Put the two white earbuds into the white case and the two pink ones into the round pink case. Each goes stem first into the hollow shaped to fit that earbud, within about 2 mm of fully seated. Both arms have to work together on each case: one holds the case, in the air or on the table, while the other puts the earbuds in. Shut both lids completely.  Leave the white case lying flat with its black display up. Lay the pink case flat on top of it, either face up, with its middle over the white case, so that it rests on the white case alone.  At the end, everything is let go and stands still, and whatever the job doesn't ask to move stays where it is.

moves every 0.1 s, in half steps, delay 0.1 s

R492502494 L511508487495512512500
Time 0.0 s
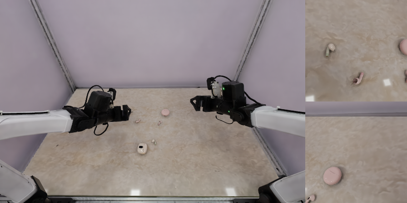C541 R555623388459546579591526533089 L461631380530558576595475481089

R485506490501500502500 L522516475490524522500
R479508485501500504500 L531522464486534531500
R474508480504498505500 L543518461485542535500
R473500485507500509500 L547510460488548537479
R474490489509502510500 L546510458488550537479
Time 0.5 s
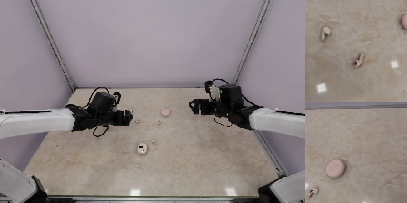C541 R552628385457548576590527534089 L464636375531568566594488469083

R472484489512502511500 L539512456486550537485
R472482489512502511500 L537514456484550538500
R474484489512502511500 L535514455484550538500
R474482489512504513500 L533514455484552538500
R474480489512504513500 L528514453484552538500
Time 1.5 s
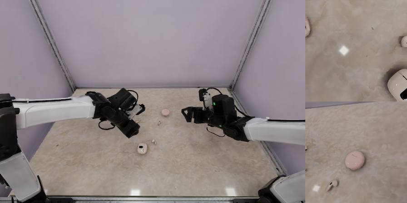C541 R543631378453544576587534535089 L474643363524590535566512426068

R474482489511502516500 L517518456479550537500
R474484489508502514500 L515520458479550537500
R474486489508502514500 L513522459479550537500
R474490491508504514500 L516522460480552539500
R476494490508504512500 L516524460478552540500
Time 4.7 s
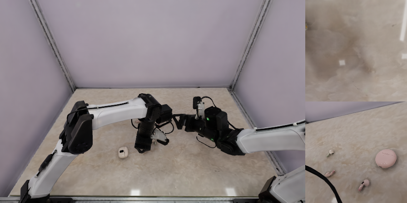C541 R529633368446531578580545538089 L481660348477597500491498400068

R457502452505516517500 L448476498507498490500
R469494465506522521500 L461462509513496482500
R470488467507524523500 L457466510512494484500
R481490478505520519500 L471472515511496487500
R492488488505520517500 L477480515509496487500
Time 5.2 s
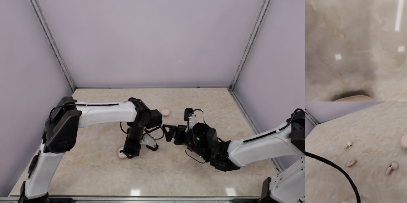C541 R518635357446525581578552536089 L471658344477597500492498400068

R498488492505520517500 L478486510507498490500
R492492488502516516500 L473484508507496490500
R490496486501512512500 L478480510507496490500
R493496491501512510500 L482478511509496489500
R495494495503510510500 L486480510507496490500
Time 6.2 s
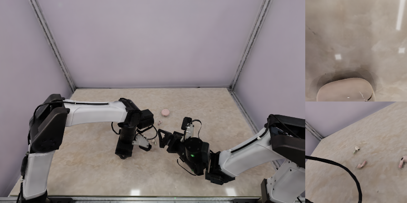C541 R514635351452517586575560530089 L464659343477597501493499400068

R498488507 L495482512506498492500
R496490507 L497482511506498492500
R495490505 L497482511506498492500
R495490505 L497482511506496492500
R493490506 L496484509506496492500
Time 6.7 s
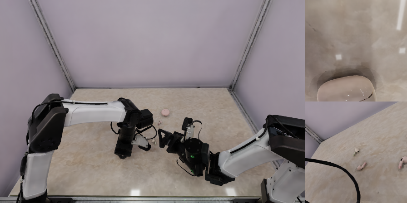C541 R514635351453516587574560529089 L464658344478598501493500400068

R495492504 L498490507505498495500
R497496503
L502504499
R500504500 L499506498
R500504500 L499504498
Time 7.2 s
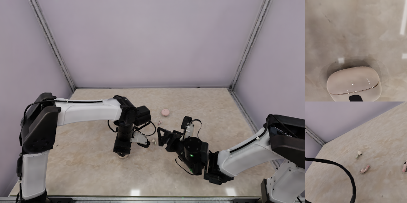C541 R513633352454515587574561529089 L464656345482598504494503400068

R500504500 L499504498
R500504500
R502504499
R502504499
hold
hold
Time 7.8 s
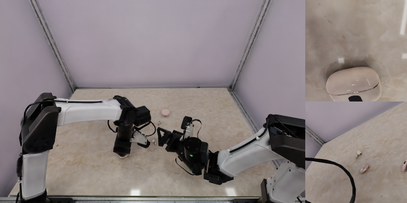C541 R513634352454515587574561529089 L464656345481598504494503400068

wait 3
R507504494506498486500 L498500499499496502500
R513510488514496469500 L498496499499490504500
R517514481520494455500 L498494499498486507500
R524518474524492445500 L498492501498484507500
R528518473527492442500 L499494502498482507500
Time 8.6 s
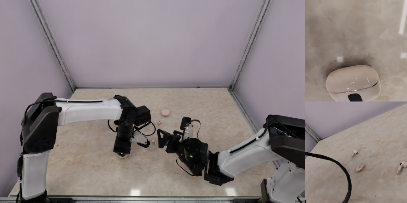C541 R514635351454516587580551532089 L464656345480598503496502400068

R530514475529494442500 L496496499498480509500
R530508475530494444500 L496498499498478509500
R528502475530494446500 L496502499499478511500
R522494483524496460500 L496502499500482508500
R523492485523496464500 L496504499500484508500
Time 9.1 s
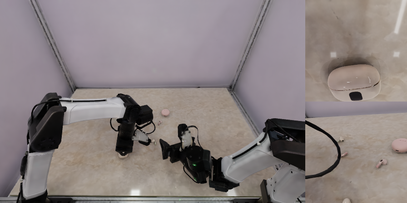C541 R518639346456520587589518541089 L464655345477597501504502400068

R521494488522496467500 L495502497500486506500
R523498485520496467500 L496502499500486506500
R520496484520496467500 L496504499500486506500
R520492484520496469500 L496506499500484506500
R520492484522496469500 L496508499500484508500
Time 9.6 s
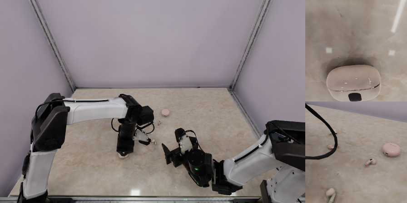C541 R520641344457521588589494545089 L464656345474597500509502400068

R520492488518496476500 L498506501500486506500
R516490491513498486500 L498502501499490504500
R511488495509498493500 L498500501501492504500
R509486495506500498500 L498498499501494502500
R509486495 L498498499501494502500
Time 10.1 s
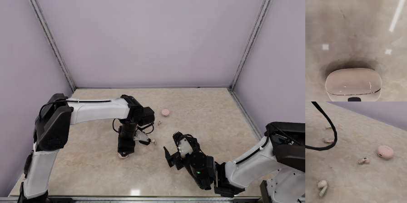C541 R522641343458521588587480546089 L464657345472596498513502401068

R509486495
R508488498
R506494498
hold
hold
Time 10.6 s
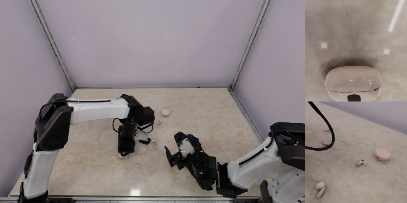C541 R523640343458519589587479545089 L463657345471596498516503401068

hold
hold
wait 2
L498518501
L496530501
L494540502
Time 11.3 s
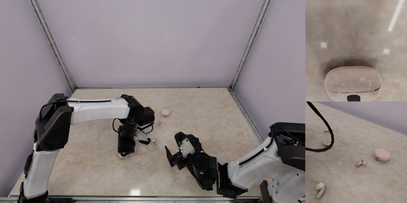C541 R523640343458518589587479545089 L463657345471596498516503401068

L492542502
L492540502
L495536505
L497532503
L497530503
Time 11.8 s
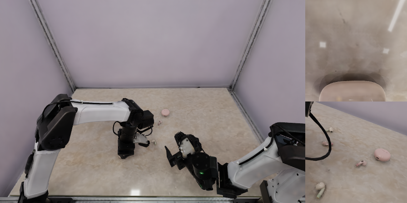C541 R523640343458518589587479545089 L462662345471596497517502401068

L496530501
L496530501
L496528501
L496522501
L496518501
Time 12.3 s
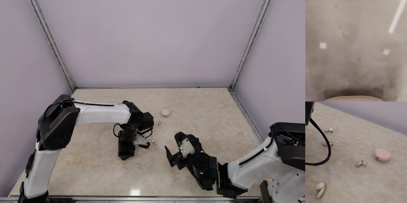C541 R523640343458518589587479545089 L462665345471596498517503401068

L496514501
L494512502
L494512500
L494510500
L498506501
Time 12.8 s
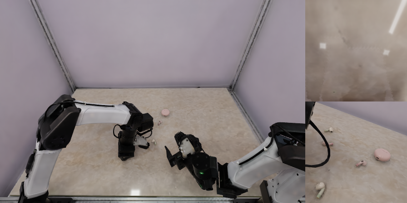C541 R523640343458518589587479545089 L462666345471596498517503401068

hold
hold
hold
L500498500500500500460
L500498500501500502460
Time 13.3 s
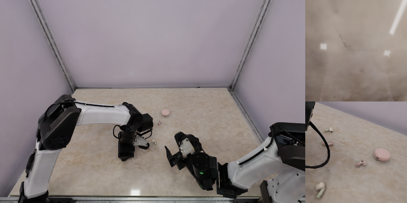C541 R523640343458518589587479545089 L462667345472596498516503401062

L500498500501500502460
L500498500500500500460
L499498498498500501460
L499498498498500501460
hold
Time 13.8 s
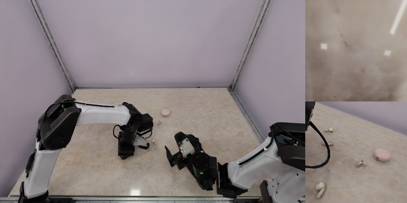C541 R523640343458518589587479545089 L462667345471596498516503401054

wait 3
L496480495
L494460493
R496502499503498495500 L494448493499492498490
R491504496504498491500 L496438495503486495490
R479506493507494481500 L504438499506472492490
R470510490511494472500 L507440502507458490490
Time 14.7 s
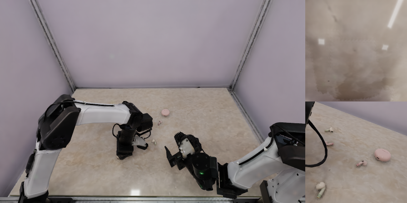C541 R523640342458519589586478546089 L460665344468595496517501401054

R462512490515492465500 L516444504508446485490
R458508491518494460500 L517450501508438485490
R459506493519494457460 L518454497508436485490
R460506493521496457460 L522454496508434485490
R462508492520496455466 L526454495506432486490
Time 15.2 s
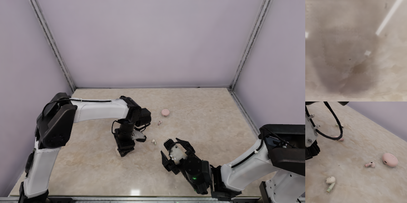C541 R516642339455520587577460549063 L460661345471595490543504410054

R464510491522496454491 L528454496506432486490
R465508493522496452495 L530454498506430486490
R465506495522496454500 L531458493504430486490
R465504495522498454500 L533460493503430489490
R467504493522498454500 L535462492503430489490
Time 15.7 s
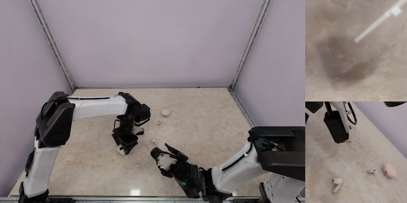C541 R509643337455521587563438547042 L463658344478596484571504430054

R469504492522498454500 L537462492501432489490
R469502492522498454500 L538466489500430492490
R471500494522500454500 L540468487500430492490
R472500496522500454500 L542472488498430492490
R474498495522500454500 L542476486496430493490
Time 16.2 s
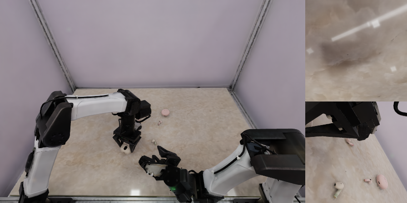C541 R502643334456521587545421542042 L468655343486597479591504459054

R476498496523500456500 L546476487496430493490
R476498496521502459500 L548478486496432493490
R476498496522502460500 L550478486496432495490
R479496498521502463500 L549480490496432495490
R482496497519502463500 L552480492496432493490
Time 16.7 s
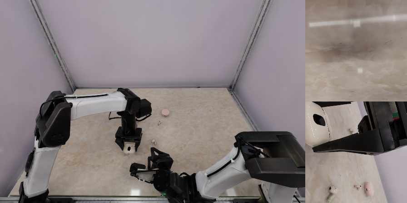C541 R497642332459520589526409533042 L472654341493596473600506495054

R485494498517504466500 L552482493496432493490
R485494498517504470500 L552482493496432493490
R485498498515504473500 L550480494494432493490
R487502499514504475500 L548478495493434491490
R488502501514504477500 L546476495493434491490
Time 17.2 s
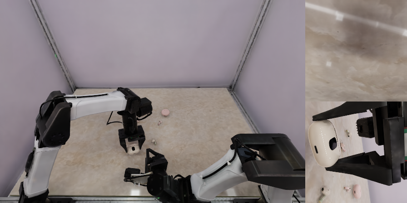C541 R494641330461519590510404525042 L477653341502595469594509534054

R490500501513504480500 L545474496493434491490
R490500501512504482500 L539472497491434492490
R489498499511504487500 L534468496490434493490
R487498499509504489500 L530466496490438493490
R489500499510504491500 L528462496491440492490
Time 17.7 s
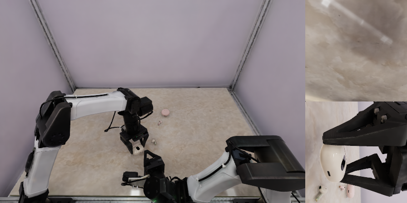C541 R493642330462518591501402520042 L481653341509594467579513560054

R490500501509504493500 L524462497495456489490
R490500501510504497500 L522462496499470488490
R488498503508504500500 L518464499501482487490
R487498504507504502500 L516468499501486487490
R483496515505504503500 L516468498501490487490
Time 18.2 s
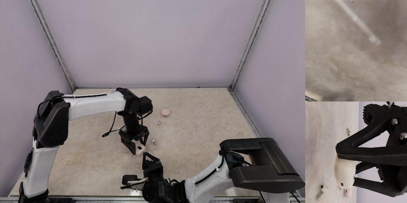C541 R492645329463517591496402517042 L482652340514593467566516573054

R480494524505504503500 L514470498501492487490
R477494538505504503500 L512472499501494489490
R477496544 L508480500502496491490
R480498547 L504492499
R481496535
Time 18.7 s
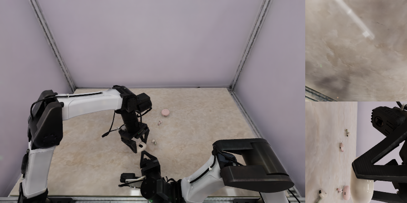C541 R490646333465516592495401515042 L484648340520593468564513576054

R480496526 L500506500
R477494523 L501504502
R478496525 L501504502
R478496525 L500504500
R481498528 L500504500
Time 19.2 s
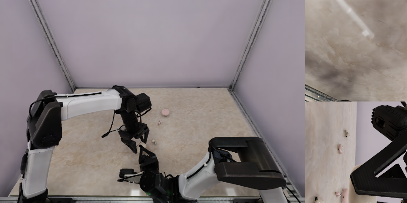C541 R488646336464516592496401515042 L484648340520592468564513576054

R481498528 L500504500
R483496521 L498504501
R484496517
R487494512
R486494510
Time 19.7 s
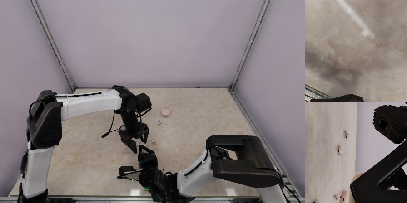C541 R487647338464516592495401515042 L484648340520592468564513576054

R487494512
R489494512
R491496511
R495498505
hold
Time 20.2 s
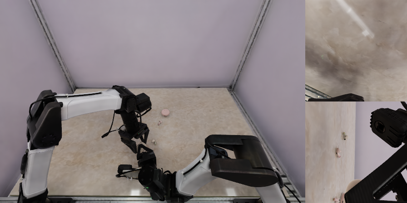C541 R486646339464515592497401515042 L484648340520592468564513576054

hold
hold
hold
R500500500500500500460
R500500500500500500460
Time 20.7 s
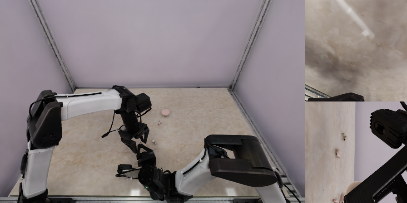C541 R486646340464514592497401514026 L484648340520592468564513576054

R500500500500500500475
R502504499499500498479
R502504499499500498479
R502504499499500498479
R502504499
R502504501
R502504501
R502504499
hold
R502504499
R502504501
R502504501
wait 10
L502500501500500500514
L501500502500500500514
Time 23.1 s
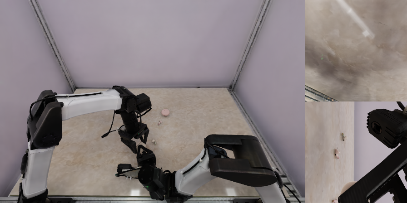C541 R486646340464514592498401514023 L484648340520592468563513576054

L502500501500500500513
hold
R500492500 L502498501
R500492500 L502496501
R500492500 L502496501
R501492502500502506490 L494472510
R502492501500500508490 L488448518503502497500
